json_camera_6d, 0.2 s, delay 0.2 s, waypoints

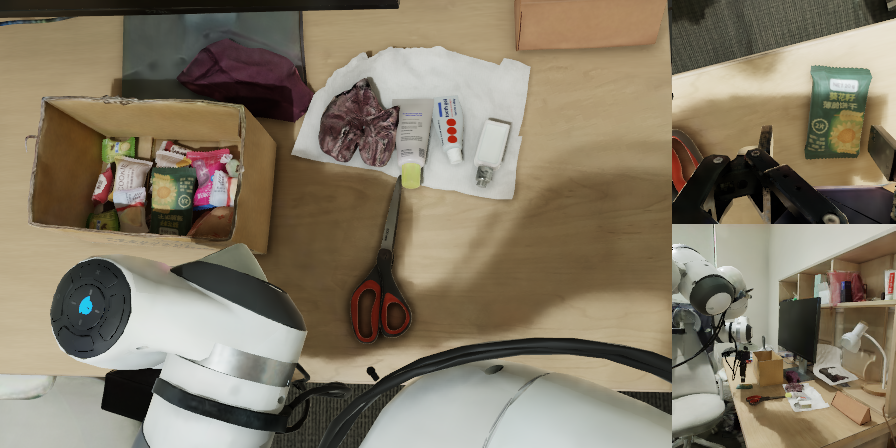R -108 120 826, 19 18 96, -95 -23 23, 73. Camera 868, -15 -17 -97
{"arm": {"position": [-0.108, 0.120, 0.826], "rotation": [-0.261, 0.956, -0.132, -0.947, -0.227, 0.227], "gripper": 0.073}}

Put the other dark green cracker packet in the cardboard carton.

{"arm": {"position": [-0.124, 0.115, 0.832], "rotation": [-0.282, 0.952, -0.121, -0.947, -0.256, 0.194], "gripper": 0.073}}
